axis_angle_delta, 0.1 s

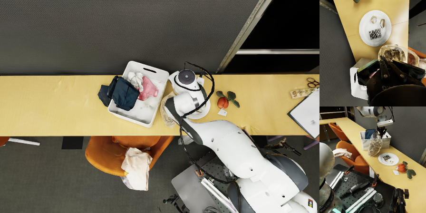R 710 28 215, 9 -8 -99, -73 67 -12, 3. Camera 455 310 1182, 26 -15 -95, -51 -86 -1

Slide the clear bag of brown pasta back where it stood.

position: -0.5 0.4 0.1; rotation: 0.27 0.82 0.51 0.1; gripper: 0.0
